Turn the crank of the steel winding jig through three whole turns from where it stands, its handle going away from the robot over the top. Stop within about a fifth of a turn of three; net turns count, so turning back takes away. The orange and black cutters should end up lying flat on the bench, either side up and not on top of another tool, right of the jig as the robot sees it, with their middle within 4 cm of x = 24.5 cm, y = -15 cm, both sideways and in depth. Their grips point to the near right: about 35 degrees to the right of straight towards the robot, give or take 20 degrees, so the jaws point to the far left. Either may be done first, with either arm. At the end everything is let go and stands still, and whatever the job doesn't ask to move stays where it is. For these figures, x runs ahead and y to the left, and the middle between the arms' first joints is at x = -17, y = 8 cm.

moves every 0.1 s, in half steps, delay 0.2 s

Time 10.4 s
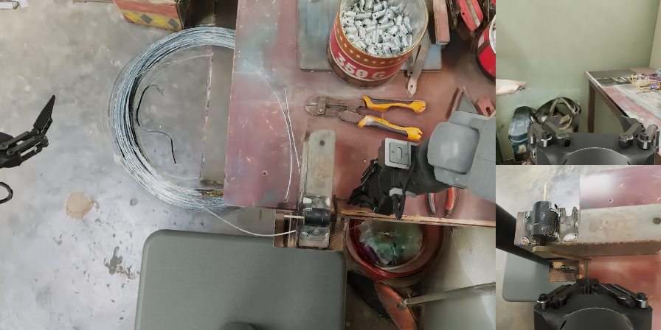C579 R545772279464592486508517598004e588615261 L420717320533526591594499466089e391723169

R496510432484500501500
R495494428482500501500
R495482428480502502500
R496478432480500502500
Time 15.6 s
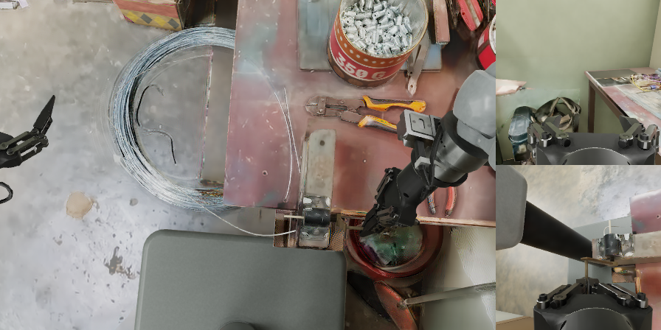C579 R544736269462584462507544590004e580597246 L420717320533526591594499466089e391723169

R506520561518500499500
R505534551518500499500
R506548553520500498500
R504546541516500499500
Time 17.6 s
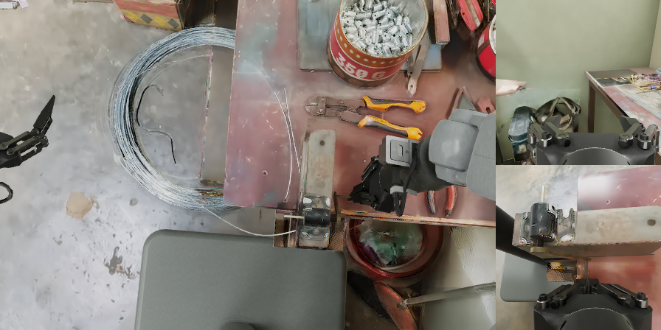C579 R545770283464593489508514599004e584612262 L420717320533526591594499466089e391723169

R501510489
R500508492
R501506496
hold
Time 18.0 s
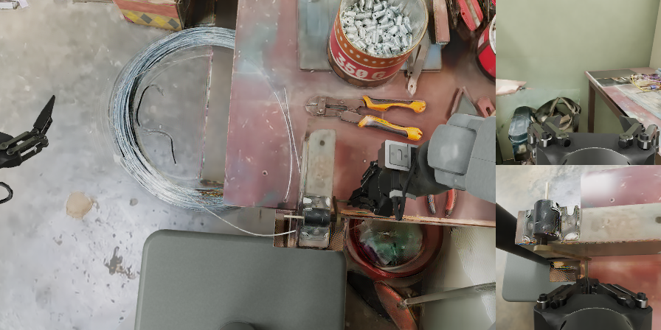C579 R545771281464593488507516599004e584613263 L420717320533526591594499466089e391723169

hold
hold
R500502500498502501521
R500502500498502501521
R501500502500500500516
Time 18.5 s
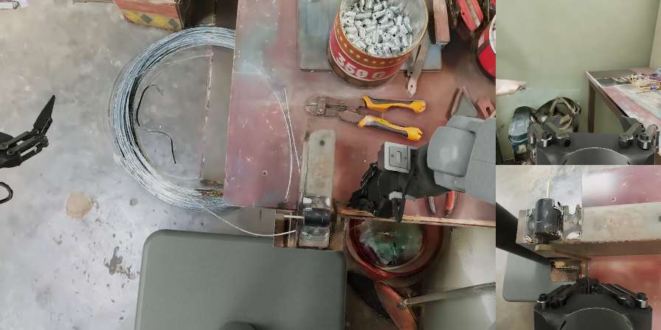C579 R545771281464592488508516598006e584613263 L420717320533526591594499466089e391723169

R500500500500500500505
hold
hold
hold
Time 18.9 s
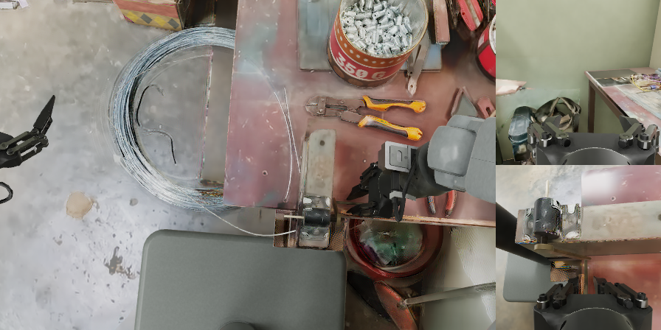C579 R545772281464592488508516598025e585612261 L420717320533526591594499466089e391723169

R511470503500500500506
R523440508500500500506
R537430539506502500540
R546436561510504499540
R547454573510504499534
R541470573509504501515
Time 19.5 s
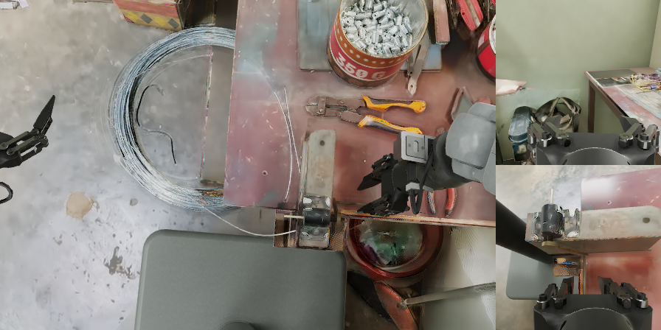C579 R551760285464593489508515599058e586607256 L420717320533526591594499466089e391723169

R536482562509504501505
R535488560508504500500
R538490562506502500500
R535492560506502500500
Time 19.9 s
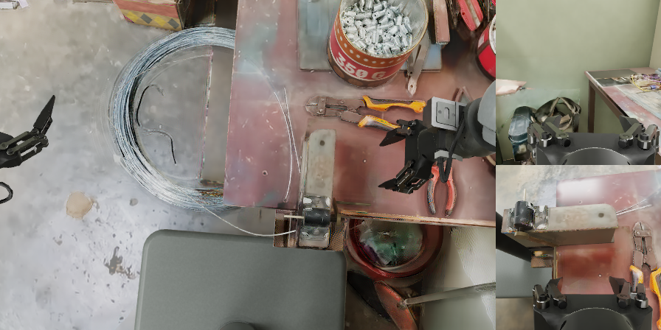C579 R558756298463593496510509599073e588607253 L420717320533526591594499466089e391723169

R533496561506502500500
R531500560506502500500
R532502557506502500500
R519502534
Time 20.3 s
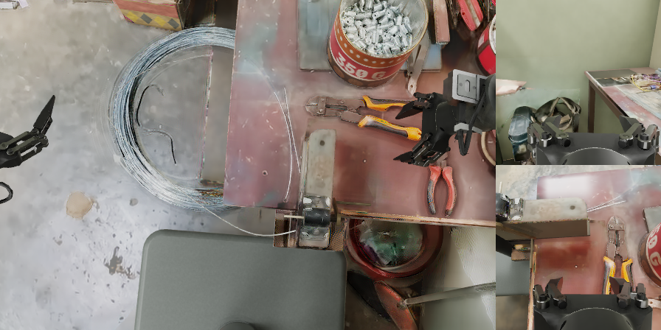C579 R565754310463593500511504599073e589609255 L420717320533526591594499466089e391723169

R515504529502502501500
R514504527
R517504528502502501500
R513504523
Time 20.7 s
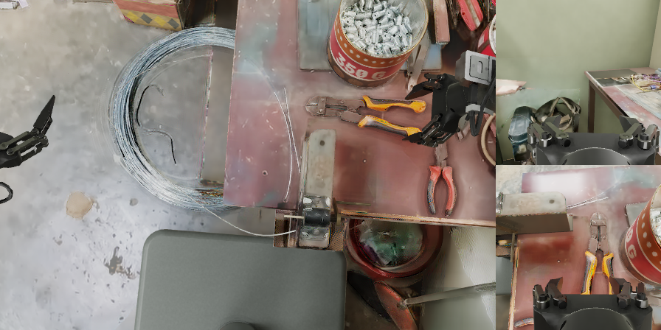C579 R569755317463593503512502599073e590612257 L420717320533526591594499466089e391723169

R510504518
R508504514502500499500
R505502511
R505502511
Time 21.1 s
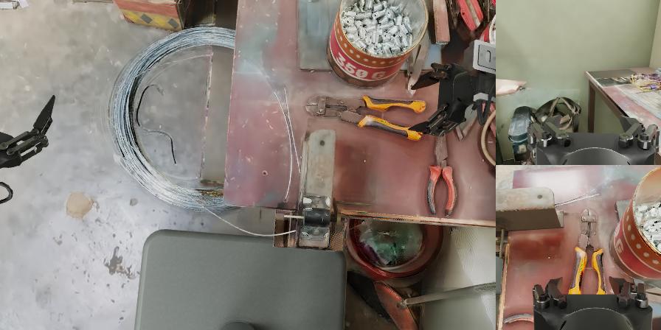C579 R571755321462593504513501599073e591614259 L420717320533526591594499466089e391723169

R507502510
R507502510502500501500
R505502509
R503502503
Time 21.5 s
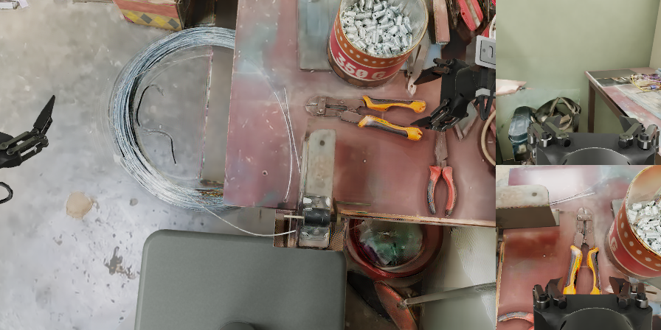C579 R572756323462592505513500599073e591615260 L420717320533526591594499466089e391723169

hold
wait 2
R486528502
R473554502500504500500
R469562495
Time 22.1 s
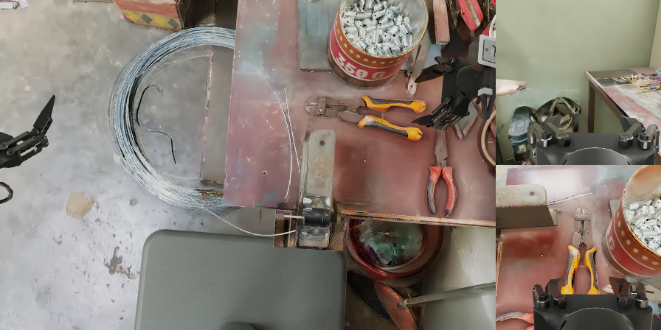C579 R572757324462592507514499599073e591617261 L420717320533526591594499466089e391723169

R469560493
R470558497
R480540496
R487530498
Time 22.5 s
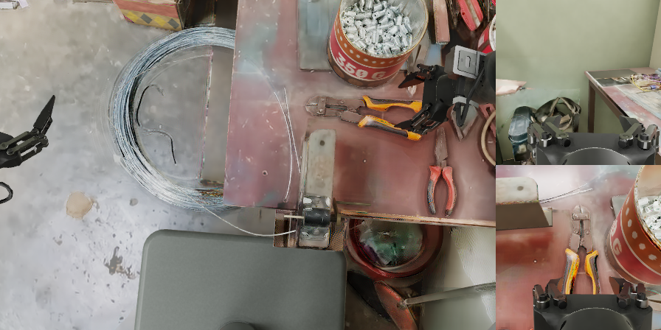C579 R566769324462592507515499599073e590622266 L420717320533526591594499466089e391723169

R487528504
R485524500
R491518499
R496510501
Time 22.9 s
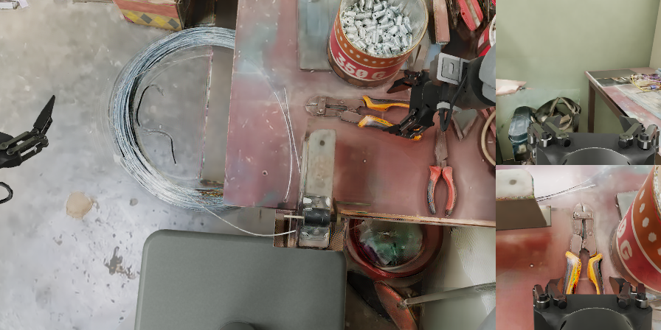C579 R564774324462592506515499599073e589626269 L420717320533526591594499466089e391723169

R496506501
R496502501500500500472
R498502501499500498472
R500500500499500498479
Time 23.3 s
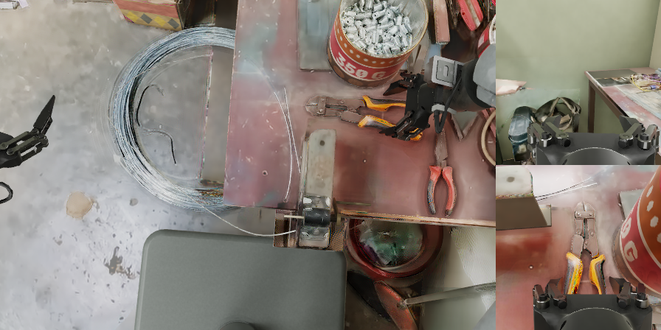C579 R563776324462592506515500599066e589627270 L420717320533526591594499466089e391723169

R501500502500500500483
R501500502500500500483
R500502500500500500483
R500490500
R500480500
R499466502
R497456505
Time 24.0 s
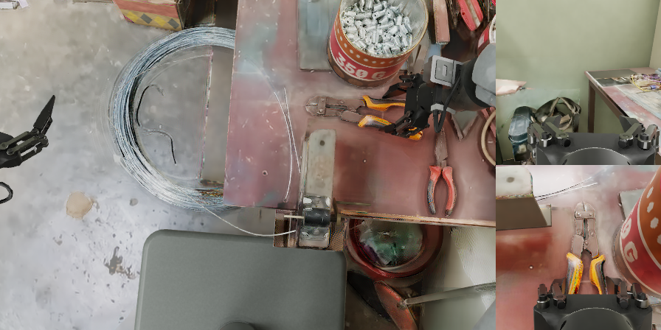C579 R563775324462593506515500599063e588626270 L420717320533526591594499466089e391723169

R497470505
R499486504
R498496501
R498496501
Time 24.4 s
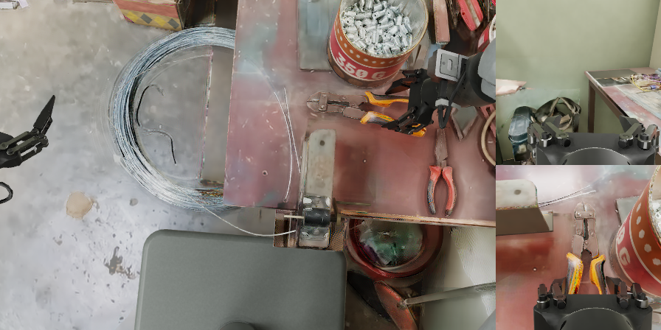C579 R563770324462593506515500599063e588622267 L420717320533526591594499466089e391723169

R498496501
R499496502
R499496502
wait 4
R500496485500516500490
R498494471500534500490
R495494457498540501490
R495494456498540501490
R496494459501540502490
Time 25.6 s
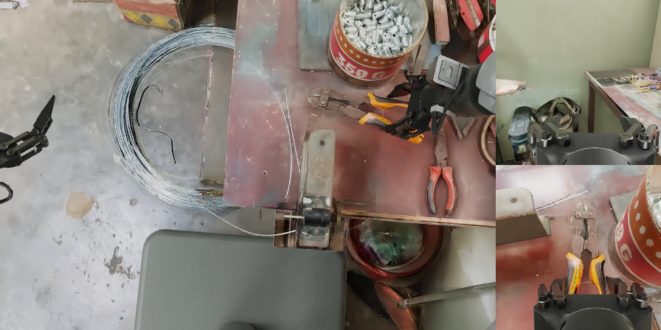C579 R563769320465593513533500594063e590619263 L420717320533526591594499466089e391723169

R495496457501538502490
R495498456498540501490
R493500456498540501490
R493502458501538502490
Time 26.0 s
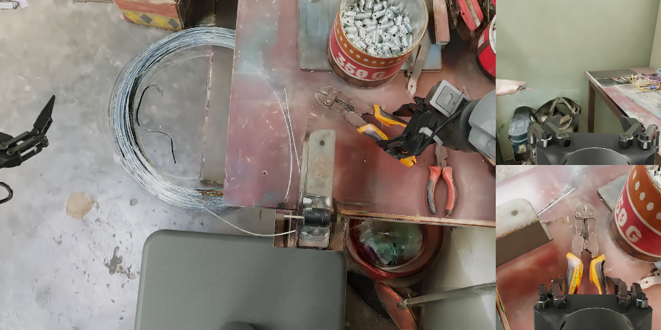C579 R562768314469593522556499583063e593615258 L420717320533526591594499466089e391723169

R493506456501538502490
R495510456498540501490
R492512459498538501490
R492508473499522502490
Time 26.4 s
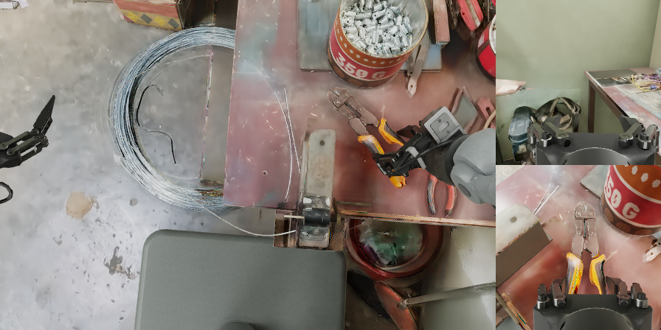C579 R562769306478592531580499560063e596613253 L420717320533526591594499466089e391723169

R490514482499510502490
R497518490500510500490
R496522487500510500490
R495518485499508502490
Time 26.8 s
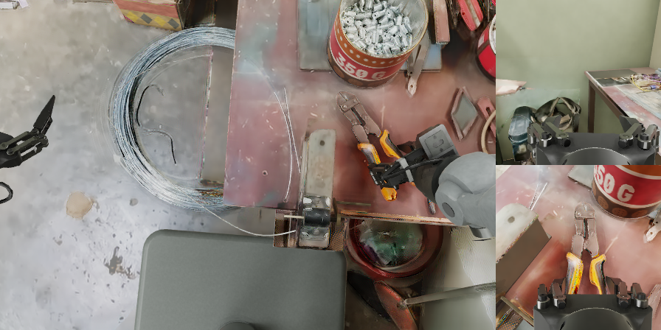C579 R561771303482592534587499550063e599615252 L420717320533526591594499466089e391723169

R496516487498508501490
R497514490500506500490
R495514491
R498516492
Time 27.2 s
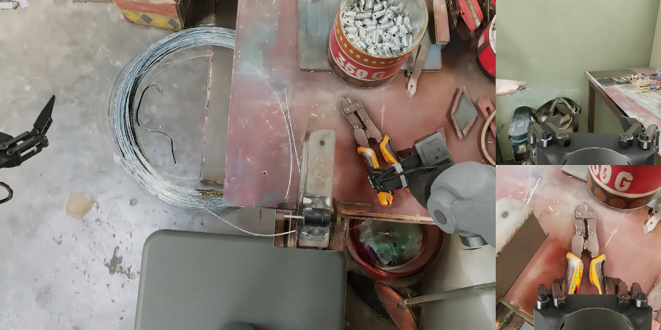C579 R561773301483592535589499545063e599617254 L420717320533526591594499466089e391723169

R499512496
R500506500
hold
hold
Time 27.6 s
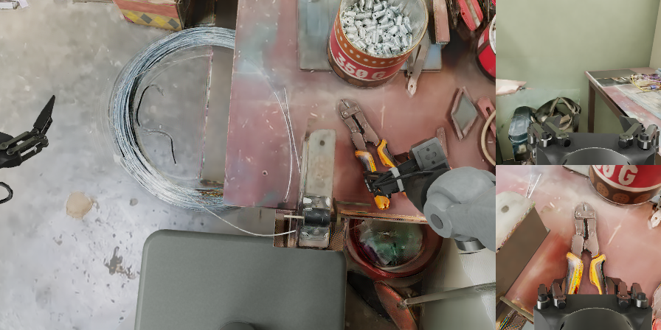C579 R560776300483592534590500544063e600619255 L420717320533526591594499466089e391723169

hold
hold
R499502498500500500519
R499502498498500501519
R499502498498500501515
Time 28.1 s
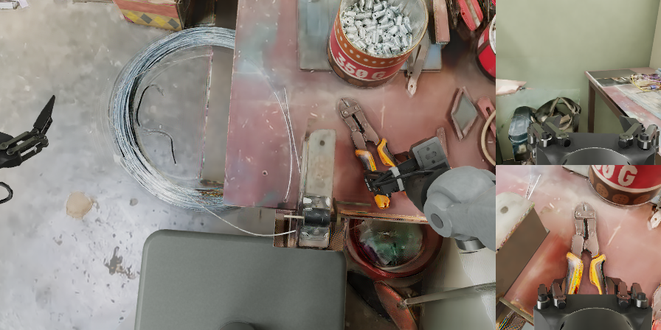C579 R560776300483592535590500545063e600619255 L420717320533526591594499466089e391723169

R501502498500500500505
hold
R501502496
hold
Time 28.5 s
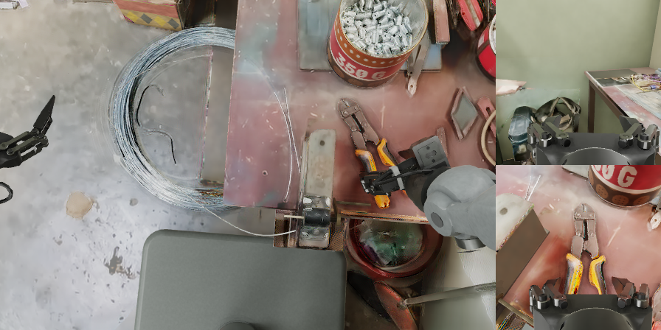C579 R560776301483592535589500545080e600619255 L420717320533526591594499466089e391723169

R500484500
R501468502
R500436521
R501416531
R503438530
